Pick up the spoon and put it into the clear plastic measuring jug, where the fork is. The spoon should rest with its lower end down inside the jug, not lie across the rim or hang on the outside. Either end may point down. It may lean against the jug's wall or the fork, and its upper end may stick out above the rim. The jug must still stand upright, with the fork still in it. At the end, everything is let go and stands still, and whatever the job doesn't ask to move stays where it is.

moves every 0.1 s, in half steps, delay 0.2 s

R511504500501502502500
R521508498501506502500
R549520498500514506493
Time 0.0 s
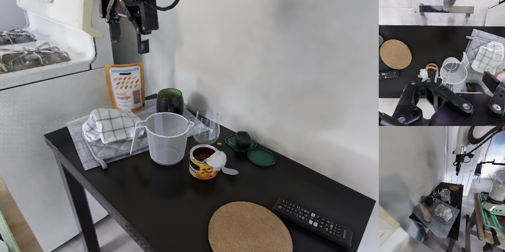C532 R471539376500600502428498569085e387458291

R577530497500522511493
R605548499501536519492
R626564503501548525500
R632578507502560532494
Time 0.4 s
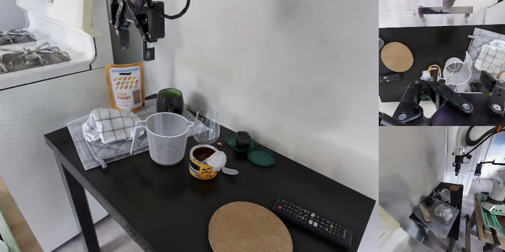C532 R476542375497600502432497574077e391456294

R634584511501566534500
R628588513501570536493
R623588516501570536500
R614586517500572537494
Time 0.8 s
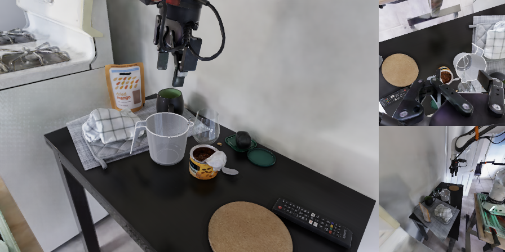C532 R493553373483598506457487589070e407454307

R607586515500572539500
R601586516499572541493
R598586513500572543500
R594588514500572543494
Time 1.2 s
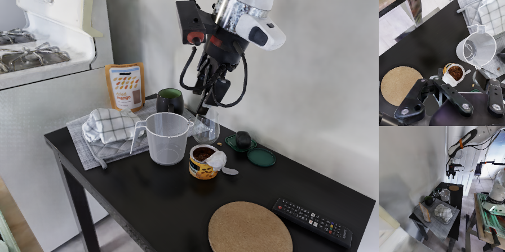C532 R507565374470594514489482598064e425457318

R592590515500572543500
R591596517500570543493
R589600518502568542500
R586612522502566542500
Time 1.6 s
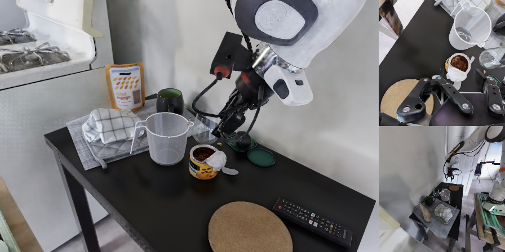C532 R520581374458586530533484593057e446467327

R582620523502564542500
R572626529502554538500
R561628534502546532500
R542612539502528521500
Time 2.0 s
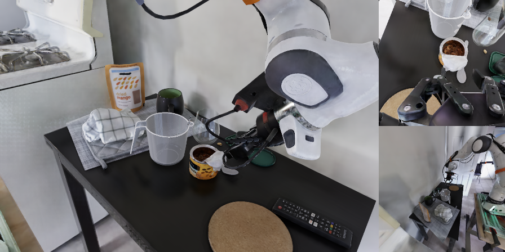C532 R531598376455577546564493576053e462481331

R527596541503516512500
R517564538502510506500
R514540531501508502500
R513514523501506502500
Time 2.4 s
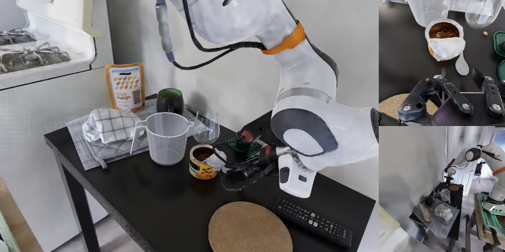C532 R535615379454572552574500567053e472494333

R515500516502506499500
R513494512502506499500
R511492511502506499500
R510494509501506502500
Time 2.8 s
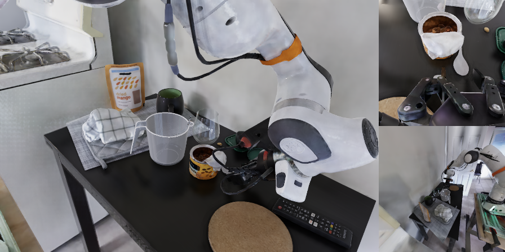C532 R536621381453572552575500567053e474498334

R508494510501506502500
R507496508
R504498505
hold
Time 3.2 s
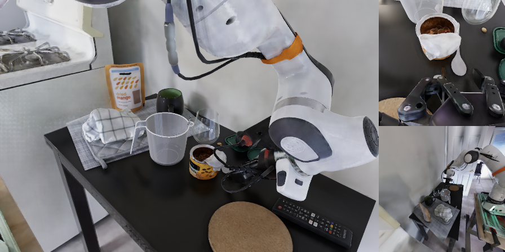C532 R537620382454571553576501566053e474498334

hold
hold
hold
hold
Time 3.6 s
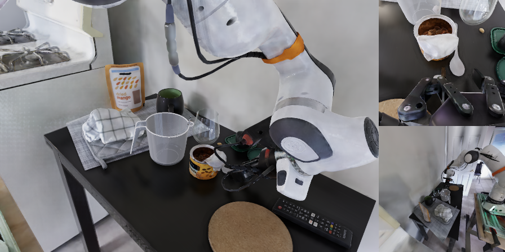C532 R537620383454571554576501565053e474499334

R496508506
R492514512
R486522519
R483526522499502498500
R481526518
R480522514
R481514507
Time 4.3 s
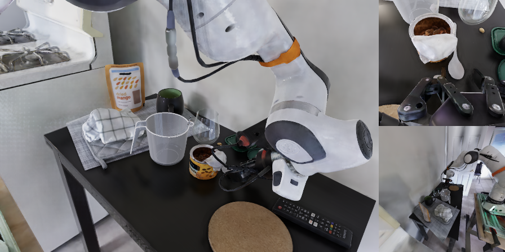C532 R536623386455571554577500564053e474500334

R484508502
R487502499
R488500498
R488500496500498500460
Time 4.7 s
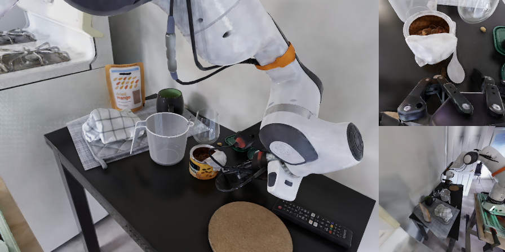C532 R535625387455571554577500563053e474501335

R488500496500498500460
R488500498500498500460
R488500496499498498460
R487500494497498499467
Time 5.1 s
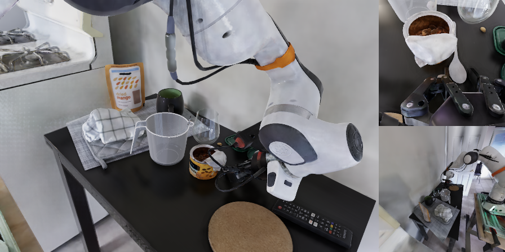C532 R535625388455571555577500563037e474501335

R491500493499498498467
R493500494499498498467
R498500494
R500500494
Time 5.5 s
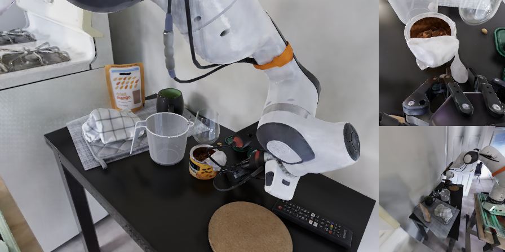C532 R534625388455571555577500564033e474500335

R502500495
R502500495
R503500497
R504500499
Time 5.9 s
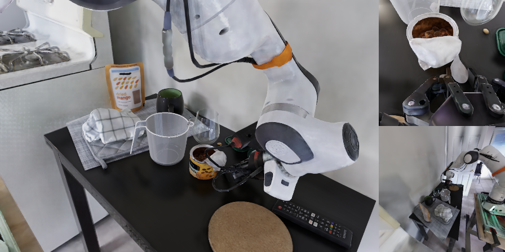C532 R533625387455571554577500564033e474499336

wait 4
R510494498
R516488496
R530468490
R544446487
R553408481
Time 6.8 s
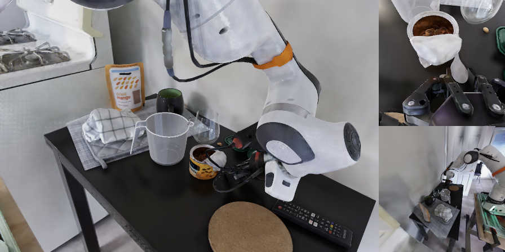C532 R534625386456572554577499564033e474499335

R554374474
R539342467491496510490
R521324461479494513490
R494320464462492513490
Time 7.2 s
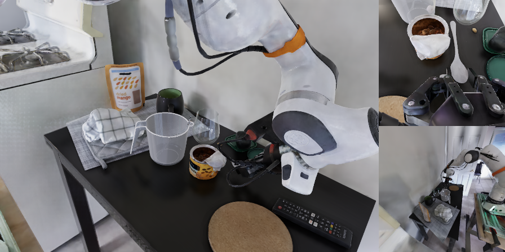C532 R542615383457573554577498564033e473497334

R473324470449490512490
R451338479439490503490
R436350485432492497490
R420366489429496485490
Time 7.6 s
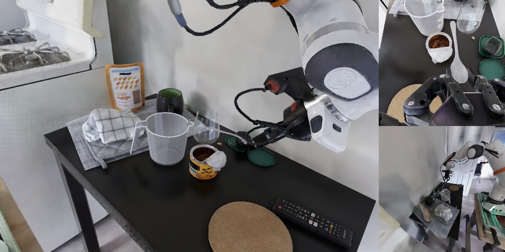C532 R543590377453580539574511567033e467487333

R405376488430500476490
R389392493436504465490
R380402496444508456490
R369420505453510448490
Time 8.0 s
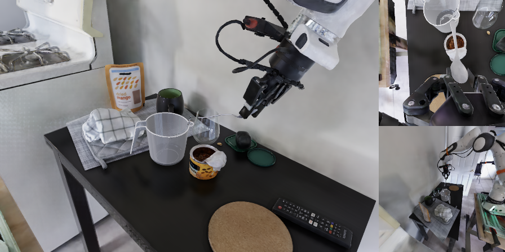C532 R534570377461592506573527563033e452475336

R360434511461510440490
R359456520472510440490
R362472527479510442490
R382490528489510451490
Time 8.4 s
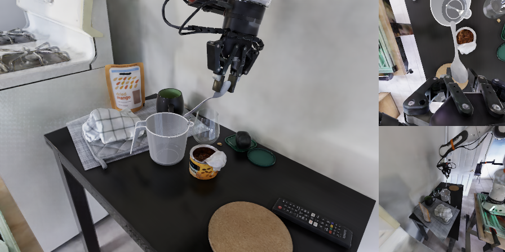C532 R518558381486597481581522555033e431461331

R406500525494510459490
R441502513497508471490
R466500507498508479490
R489494500499508486490
